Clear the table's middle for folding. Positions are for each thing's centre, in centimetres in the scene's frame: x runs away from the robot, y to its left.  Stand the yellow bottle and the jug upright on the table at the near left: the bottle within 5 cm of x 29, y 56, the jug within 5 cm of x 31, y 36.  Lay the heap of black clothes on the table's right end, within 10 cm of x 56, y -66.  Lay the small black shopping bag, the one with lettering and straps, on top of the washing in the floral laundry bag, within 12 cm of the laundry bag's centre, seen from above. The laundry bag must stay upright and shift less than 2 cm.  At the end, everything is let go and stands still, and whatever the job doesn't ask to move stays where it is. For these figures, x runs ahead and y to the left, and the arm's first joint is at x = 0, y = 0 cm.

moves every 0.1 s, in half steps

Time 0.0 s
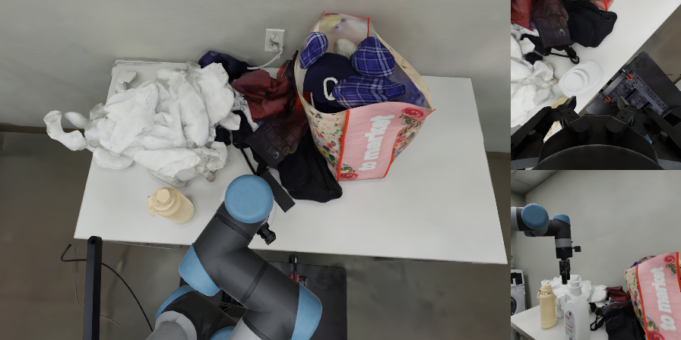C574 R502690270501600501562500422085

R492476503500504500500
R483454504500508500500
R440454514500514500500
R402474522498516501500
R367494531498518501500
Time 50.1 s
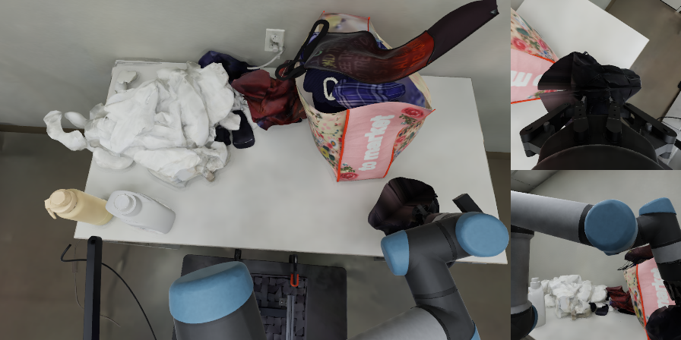C574 R622703268522596514553500415038

R644516503507520503490
R644518507509534503490
R643522513512544504490
R644522517512542504490
R629526520512538504490
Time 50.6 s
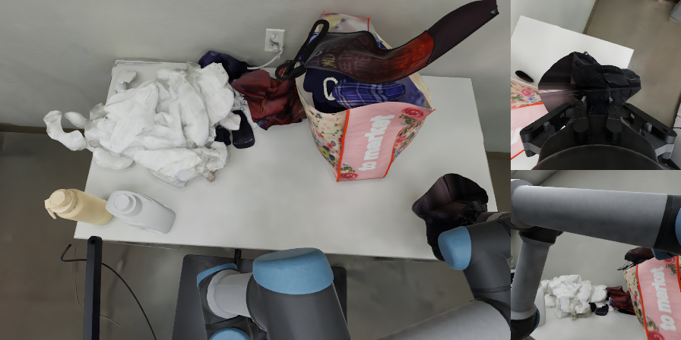C574 R655706270525596516528508404038

R615524522509534503490
R584520518507526503490
R564518513505520504490
R531514506504510502490
R511510502
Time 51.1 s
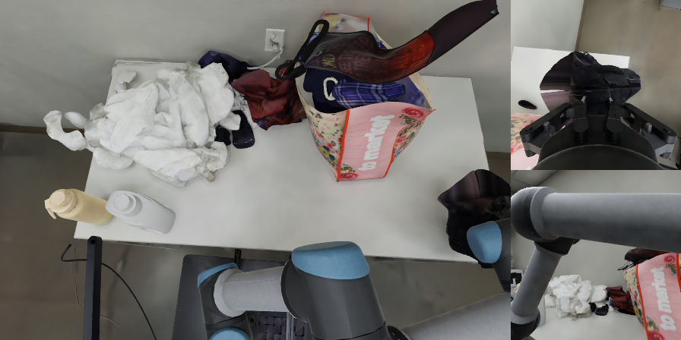C574 R671709273527595516512513402038

R498508501
R497506499
R498504501
R498504501
R498504501
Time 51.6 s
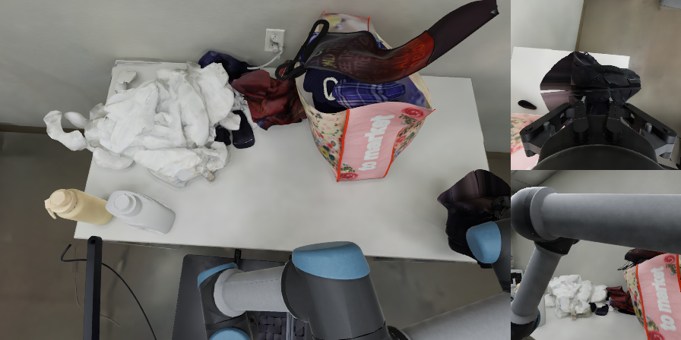C574 R671709273527595516512514402038

R498504501
hold
hold
hold
hold
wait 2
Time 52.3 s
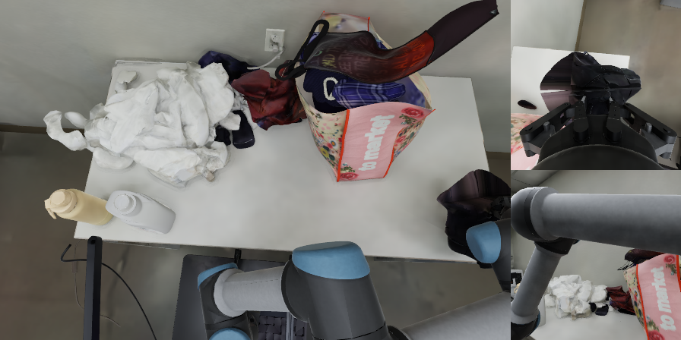C574 R671709273527595516512514402038

hold
hold
hold
hold
hold
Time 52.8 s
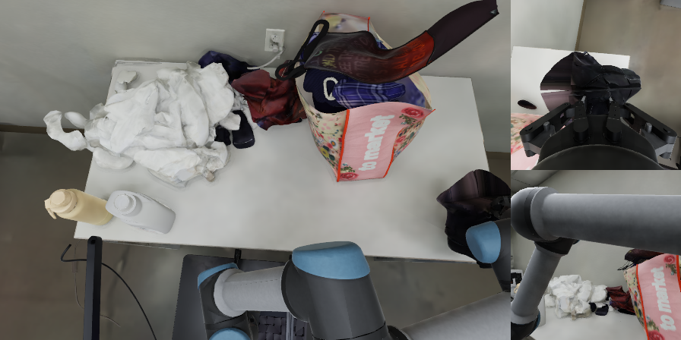C574 R671709273527595516512514402038

hold
hold
R499514517
R501530533
R499546549
R501548552
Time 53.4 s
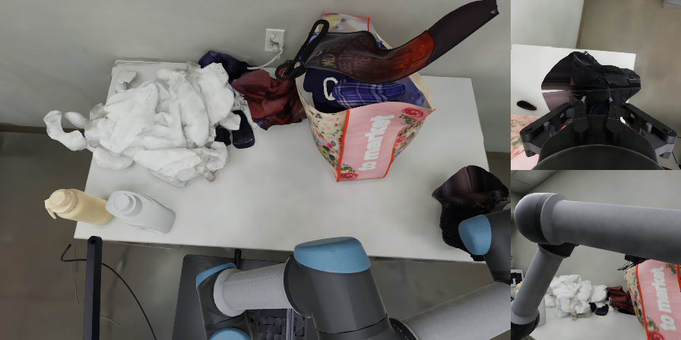C574 R671715280526595516512514402038

R501548555
R501548555
R502546554
R503546555
R503542551
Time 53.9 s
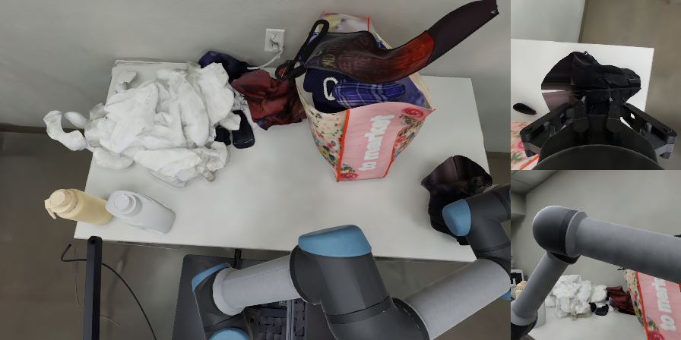C574 R671726291526595516512514402038

R502538547
R503528534
R505520526
R504508514499500498540
R504500507499500498540
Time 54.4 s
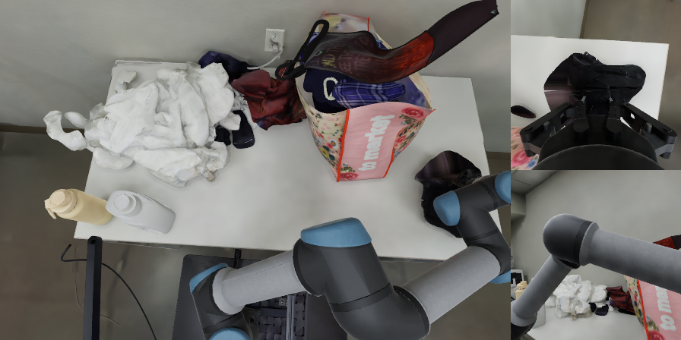C574 R670733299526595516512513402042

R504494499499500498540
R503496498500500500539
R503496498500500500526
R502498499500500500513
hold
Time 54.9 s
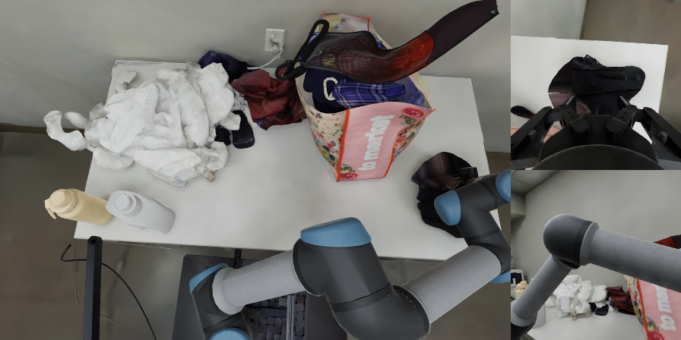C574 R671733299526595516512513402085

hold
hold
hold
hold
hold
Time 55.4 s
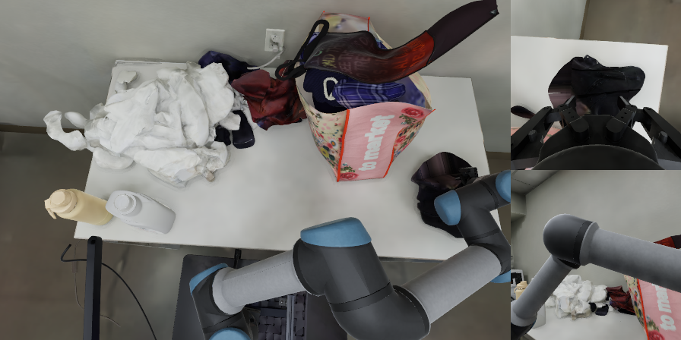C574 R671733299526595516512513402085

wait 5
R495482496
R491462494
R481438486
R476426482
R467416472
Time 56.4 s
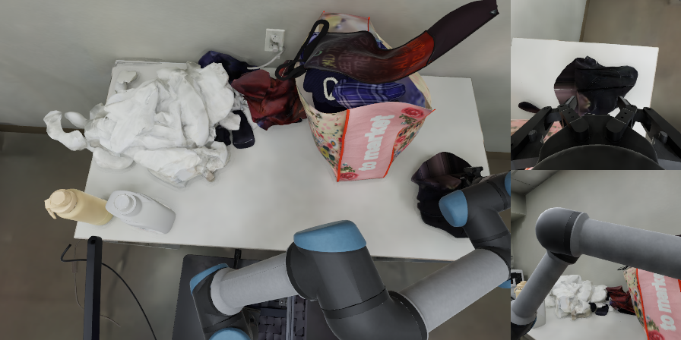C574 R668722296526595516512513402085

R462416465
R458426458
R459436457
R467452465
R474460472
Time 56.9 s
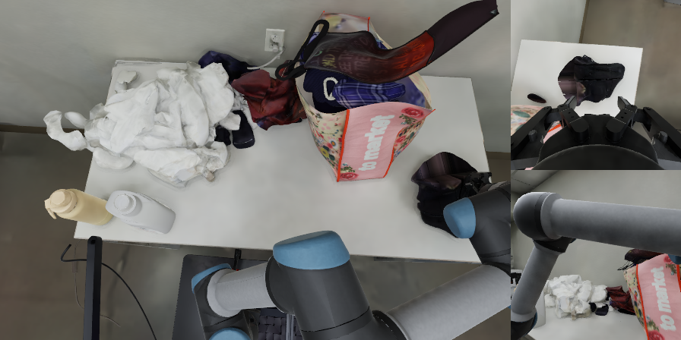C574 R660709288526595516512513402085

R486478486
R493488493
R497498499
hold
hold
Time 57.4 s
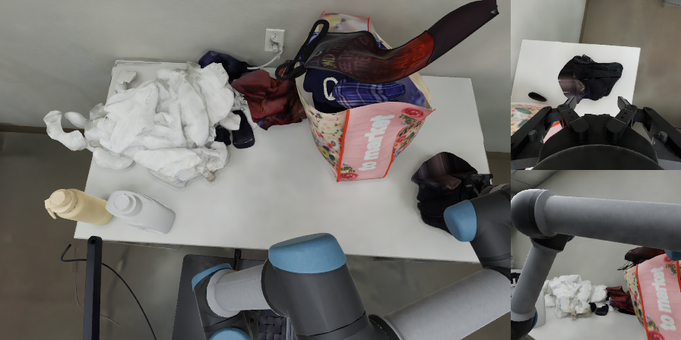C574 R658706286526595516512513402085

hold
hold
hold
hold
hold
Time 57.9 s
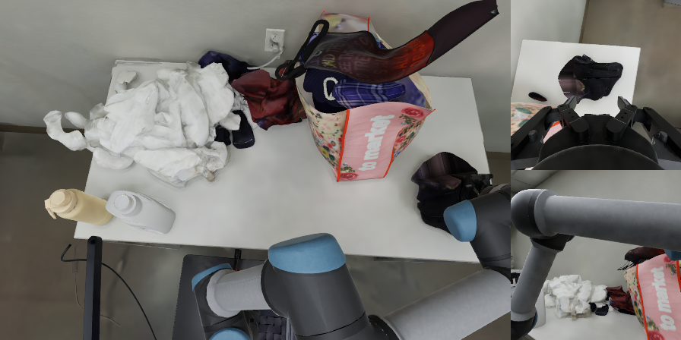C574 R658706286526595516512513402085

hold
hold
hold
hold
hold
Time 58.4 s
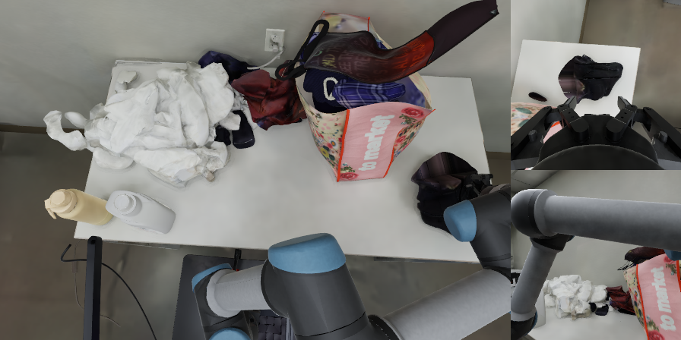C574 R658706286526595516512513402085

done
